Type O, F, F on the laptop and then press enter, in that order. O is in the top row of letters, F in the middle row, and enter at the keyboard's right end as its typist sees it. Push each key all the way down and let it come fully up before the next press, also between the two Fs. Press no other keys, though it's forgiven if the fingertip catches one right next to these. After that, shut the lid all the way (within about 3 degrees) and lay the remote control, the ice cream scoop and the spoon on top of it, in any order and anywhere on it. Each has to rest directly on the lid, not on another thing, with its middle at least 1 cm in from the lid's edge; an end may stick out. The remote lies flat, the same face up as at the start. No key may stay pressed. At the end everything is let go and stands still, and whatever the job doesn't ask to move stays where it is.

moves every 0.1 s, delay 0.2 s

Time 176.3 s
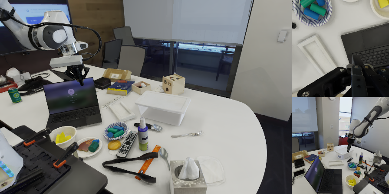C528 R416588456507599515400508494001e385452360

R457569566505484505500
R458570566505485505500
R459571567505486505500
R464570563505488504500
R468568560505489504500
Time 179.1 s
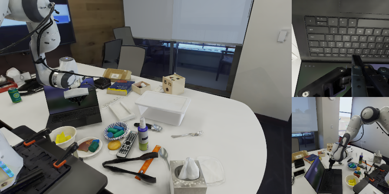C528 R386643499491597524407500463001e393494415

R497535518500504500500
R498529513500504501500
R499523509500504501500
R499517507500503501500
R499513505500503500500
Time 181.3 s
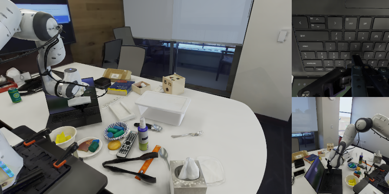C528 R385659505492597524406501466001e392509422

R499506498
R499506498
R499498498
R499490498
R499483498
R498476498
R498471498
R499468496
R490470488
R482474479
R467480469
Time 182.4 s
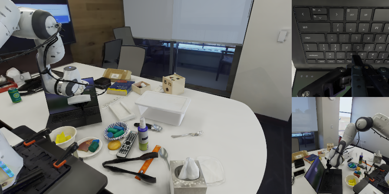C528 R385656507492596526406501466001e391507421

R456484463
R454489462
R457493463
R471495471
R485496478
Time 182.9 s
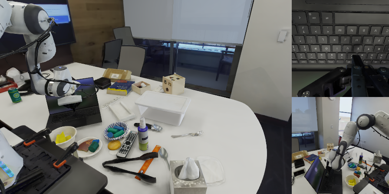C528 R369655498491597524406500465001e384503420

R497498486
R504500491
R505502494
R503503496
R501503497
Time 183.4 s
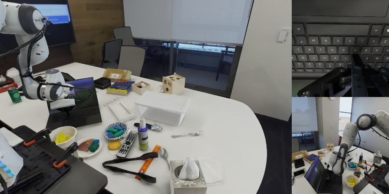C528 R364657493492597524406500465001e378503421

R501502499
R501501501
R500502500
R500503500
R500505500
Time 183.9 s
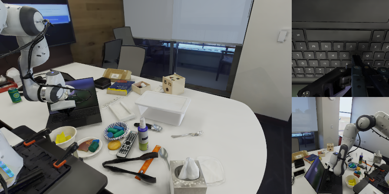C528 R365659493492597524406501466001e378505421

R500505499
R500506499
R500506499
R500506498
R500499498
R500492498
R500487498
R500481498
R500480498
R500480497
R500486495
R500493493
R500497493
R500500493
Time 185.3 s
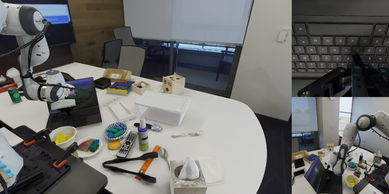C528 R365658494492596525406501466001e378504421

R500502494
R500502495
R500501497
R500502498
R500503498
R500504498
R500504498
R500504498
R500504498
R500504498
R500504498
R500504498
R500504498
R500504498
R500504498
R500504498
R500504498
R500504498
R500504498
R500497498
R500490498
R500483498
R500476498
R500472498
R500468496
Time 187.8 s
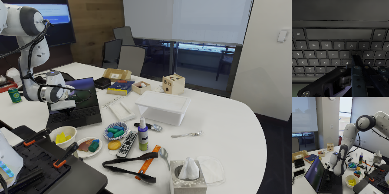C528 R365659493492597525406501466001e379505421

R510469496
R519471497
R541476503497501501500
R560479508497500501500
R573483515497498501500
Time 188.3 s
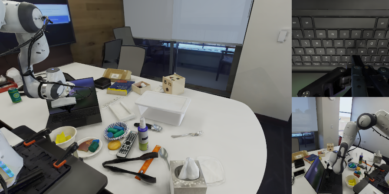C528 R369654497493596526405502468001e382502420

R577487520498497501500
R567492521498497502500
R555498520499497502500
R533504515499497502500
R517508512499496502500
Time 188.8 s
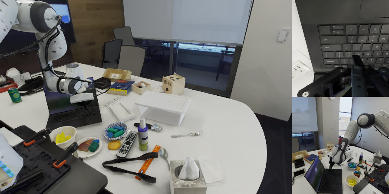C528 R396651502494597525405502470001e396502418

R503510508499496502500
R496509506499496502500
R495507504499497502500
R497504503499497502500
R498501503500497502500
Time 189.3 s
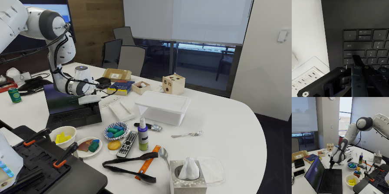C528 R403657505494597525405502470001e402508419

R499499503500497501500
R499499502500497501500
R498501501499497501500
R498502501499497501500
R498504500499497501500
